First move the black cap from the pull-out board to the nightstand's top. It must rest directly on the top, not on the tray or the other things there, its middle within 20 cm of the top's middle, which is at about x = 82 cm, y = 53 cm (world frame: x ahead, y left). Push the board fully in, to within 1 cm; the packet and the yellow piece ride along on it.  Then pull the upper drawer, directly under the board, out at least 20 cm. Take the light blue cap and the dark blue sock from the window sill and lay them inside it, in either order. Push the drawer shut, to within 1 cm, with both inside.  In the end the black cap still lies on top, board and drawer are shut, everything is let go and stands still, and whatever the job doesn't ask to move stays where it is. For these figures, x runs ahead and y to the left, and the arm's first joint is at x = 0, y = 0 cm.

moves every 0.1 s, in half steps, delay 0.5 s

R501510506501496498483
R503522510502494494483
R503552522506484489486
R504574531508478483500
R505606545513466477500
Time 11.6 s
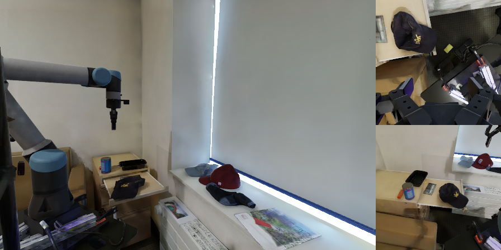C507 R400541501497600500537501407085

R506624553514462473500
R507638559514456470500
R507640559514456470500
R507640559515456468500
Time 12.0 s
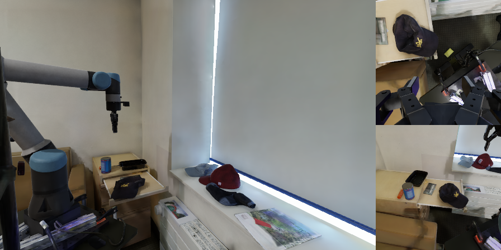C507 R401548505504600504545502411068

R507642559515456468500
R507642559515454468500
R509638556515454468500
R504592534509468479500
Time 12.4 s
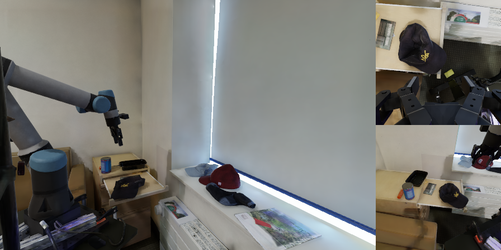C507 R403570516520597517566499425068

R509588533504482488500
R516598541501492496500
R524618547500494497500
R526598538
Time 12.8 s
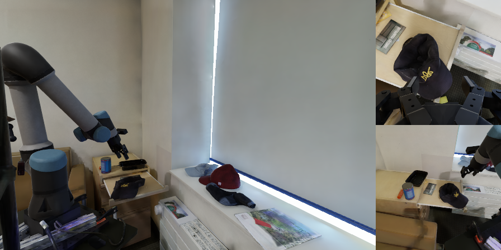C507 R406595528533588535584490446068

R521564525
R513544516
R505518507
R502510501
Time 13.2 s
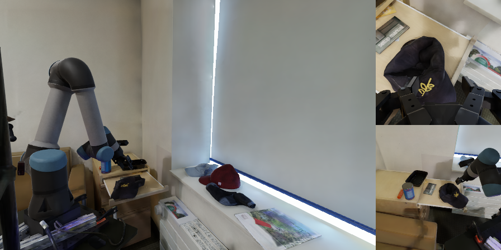C507 R409612535535585540587486453068

R498504499
R497504498
R497502498
R497502498
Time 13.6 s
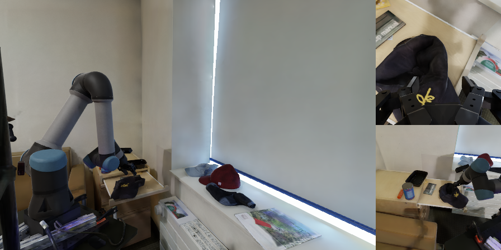C507 R412621539535585540587486454068

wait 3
R503508502
R505516507
R515538517
R521552525500502500500
R525562530
R525560530500504500500
R523554526
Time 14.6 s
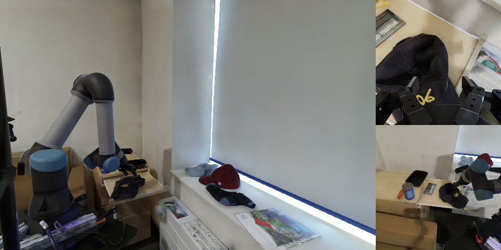C507 R413623540535585539588486454068

R520548523
R515536517
R512528514
R507514508502500501460
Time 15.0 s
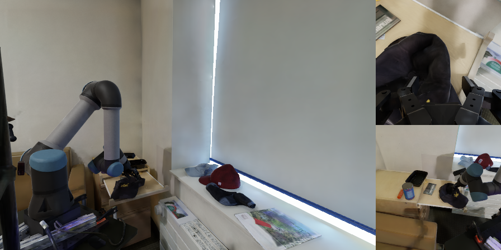C507 R416633544535585539587486453068

R505504504502500501460
R503498500500500500460
R503498500501500498460
R502500501501500498466
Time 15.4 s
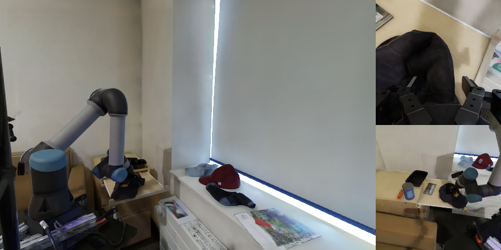C507 R419640548535585538587486452068

R502500501500500500469
R500500500500500500470
R500500500500500500470
hold
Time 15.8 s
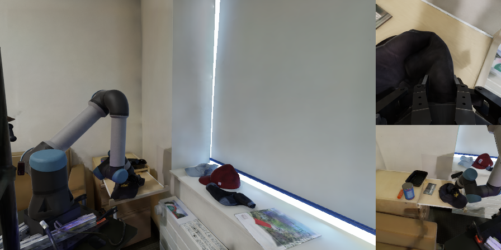C507 R420641548535585539587486452031

hold
hold
hold
R500488500
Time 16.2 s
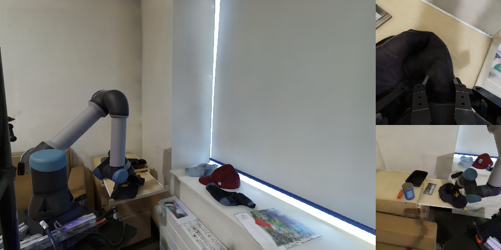C507 R420640548535585539587486452030

R500478500
R500450500
R500428500
R502396501
R502380501
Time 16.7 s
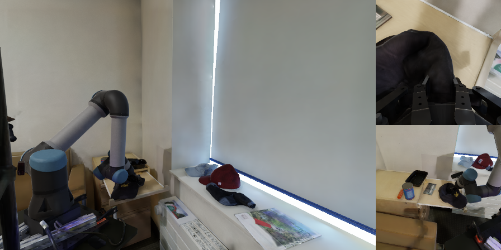C507 R420640548535585539587486452030

R500384500
R500400500
R500432500
R500454500
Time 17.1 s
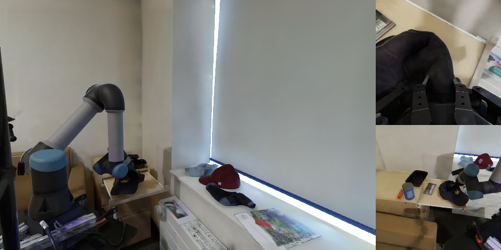C507 R420629548535585539587486452030

R500480500
R500490500
hold
hold
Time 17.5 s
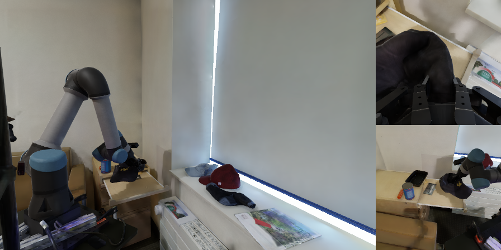C507 R420611548535585539587486452030

R496494512
R493492522
R483482553
R477476574
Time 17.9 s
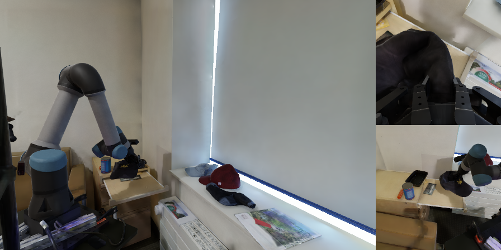C507 R420608548535585539587486452030

R465468608
R459464626
R452462641
R451464640
R445470637
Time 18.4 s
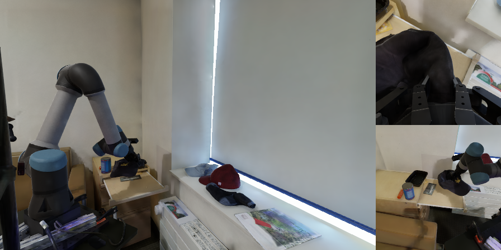C507 R417606556535585539587486452030

R439472638
R431480635500506500490
R429484635500510500490
R422490630500514500490
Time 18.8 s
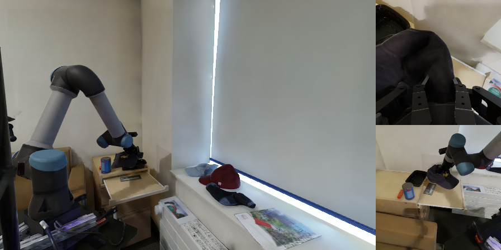C507 R409599579535585539587486452030

R420492630500514500490
R413496625500516500490
R412498624500516500490
R410500623500516500490
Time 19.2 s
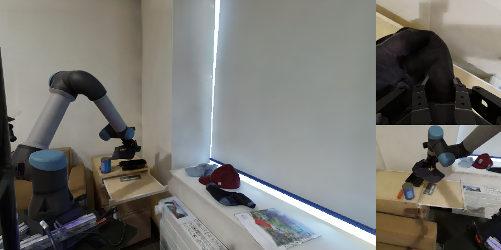C507 R398594604536585538585486449030

R411500626499514502490
R409502624499514502490
R409502624500514500490
R413522620500518500490
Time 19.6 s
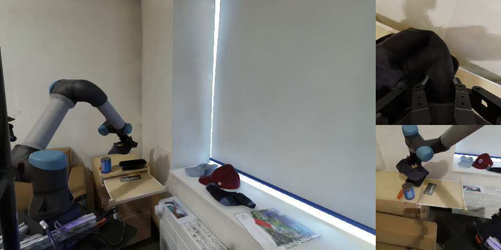C507 R383592627540585535580486441030

R414538618500518500490
R435584589500512500490
R453616562
R479636527
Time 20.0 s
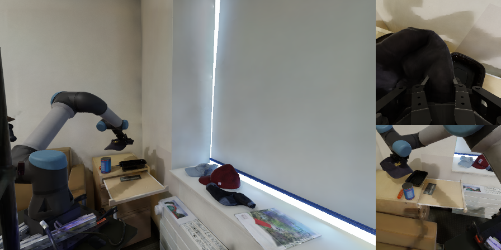C507 R367591650542585530574487434029

R487626513
R497598500
R497578500
R498560499
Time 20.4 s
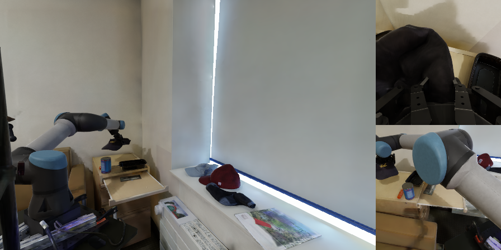C507 R354604667545585527569486429028

R498556499
R498546499
R498542499
R500526500498500499534
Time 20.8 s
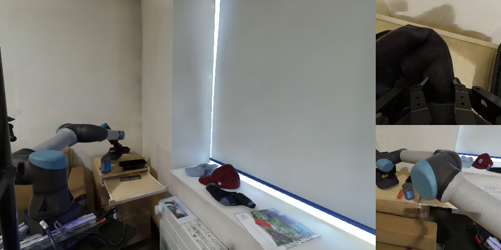C507 R353622669545585527569486429028

R499514502500500500534
R497506500500500500534
R497506500500500500523
R498502499500500500511
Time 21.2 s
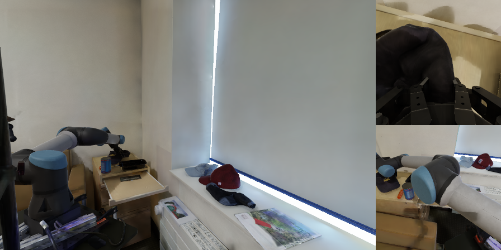C507 R353630669545585527569486429028

hold
R498504499
hold
hold
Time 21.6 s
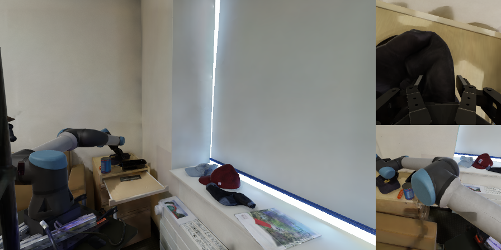C507 R353631669545585527569486429062

hold
hold
hold
hold
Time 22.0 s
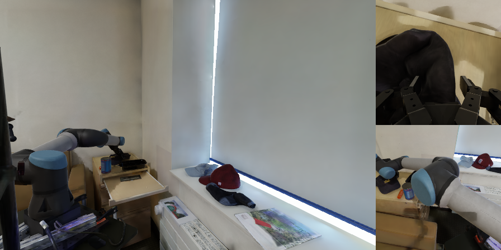C507 R353632669545585527569486429062

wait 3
R497488498
R494476495
R486444489
R481416485
R511406450
R546416419
R583438389
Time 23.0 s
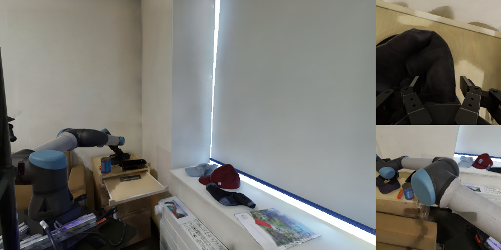C507 R353631668545585527569486429062

R594454388
R599474382500502503460
R596484379503502505460
R589498374506502515460
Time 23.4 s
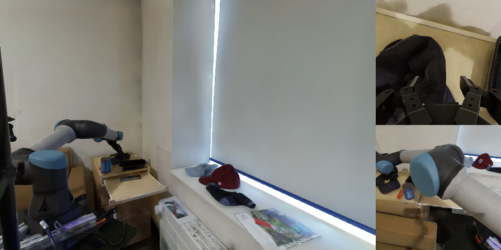C507 R354618660545585526569486429062

R586502372508504522460
R582508371509504527472
R580512370507504526483
R579516371507504526500
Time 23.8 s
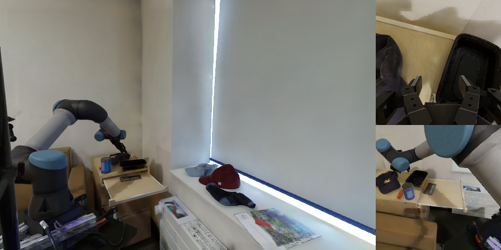C507 R370613638544586526568487428044

R578518370507504526500
R578516370510506526500
R578516370509504525500
R578518370509504525499
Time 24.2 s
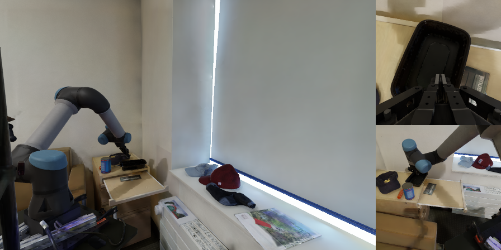C507 R385616614531590530568501427001

R578520370509504525499
R579520369509504525499
R579518369507504526499
R579518369507504526499
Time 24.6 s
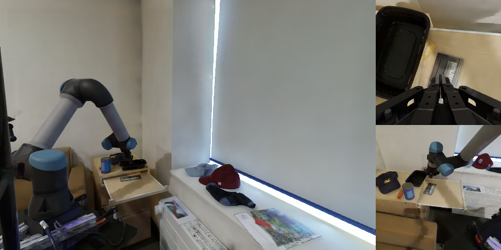C507 R399620590516593533564516425001

R578518370509506525499
R578524370509504525499
R578528370509504527499
R574548378507504521499
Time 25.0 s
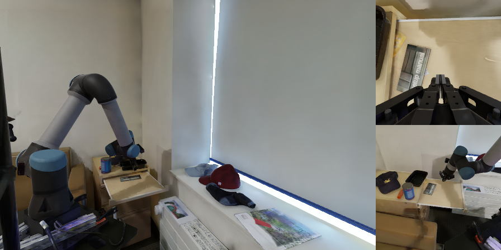C507 R412624566502593537559529425001

R568566385504504514499
R552582411501502506499
R539582434
R523564462
